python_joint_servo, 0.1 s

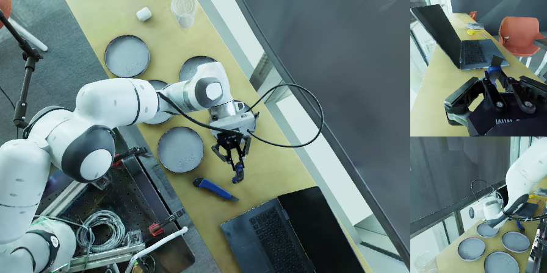R joints 35 76 -30 -71 -29 101 -46, 619 -72 121, -19 -92 -34, -98 20 1, 28. Camera 500 -61 1185, 7 12 -99, 87 -49 0
arm.servo_j([0.603, 1.320, -0.518, -1.231, -0.507, 1.764, -0.803])
arm.gripper.move(0.028)

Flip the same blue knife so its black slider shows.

arm.servo_j([0.588, 1.425, -0.502, -1.057, -0.486, 1.675, -0.812])
arm.gripper.move(0.000)
